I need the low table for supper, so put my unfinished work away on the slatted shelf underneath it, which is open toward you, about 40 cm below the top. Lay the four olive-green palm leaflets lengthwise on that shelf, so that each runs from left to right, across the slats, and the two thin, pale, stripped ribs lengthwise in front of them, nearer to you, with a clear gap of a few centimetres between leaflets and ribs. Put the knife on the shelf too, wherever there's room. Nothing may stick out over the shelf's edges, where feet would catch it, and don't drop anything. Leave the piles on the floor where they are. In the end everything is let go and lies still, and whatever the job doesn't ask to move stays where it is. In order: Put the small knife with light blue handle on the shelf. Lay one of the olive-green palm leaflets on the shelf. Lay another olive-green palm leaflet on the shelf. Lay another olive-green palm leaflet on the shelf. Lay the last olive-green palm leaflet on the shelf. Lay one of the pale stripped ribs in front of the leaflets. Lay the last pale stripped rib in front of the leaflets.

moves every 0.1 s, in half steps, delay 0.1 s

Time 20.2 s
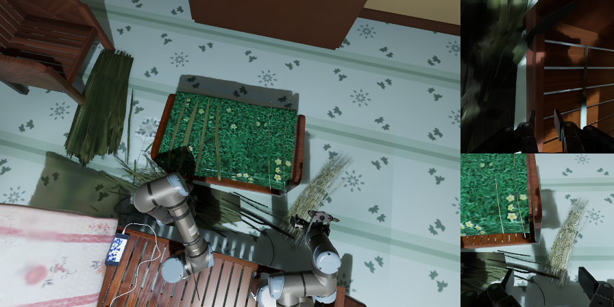C572 R586769267510589545597502475088 L436909335507588546514453587030

L500454326479500499500
L503466379485500500500
L503480427492500500500
L502490462
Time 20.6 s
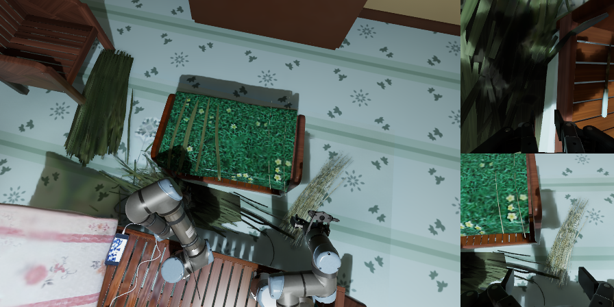C572 R586769267510589545597502475088 L435903314507592538514461591030

L501496481
L500498492
L501500496
hold
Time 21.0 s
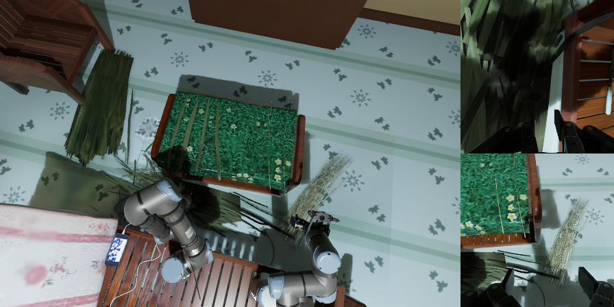C572 R586769267510589545597502475088 L435902310507593537514462592030

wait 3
L499498502
L494488508
L488472516501500498500
L478452526504502499500
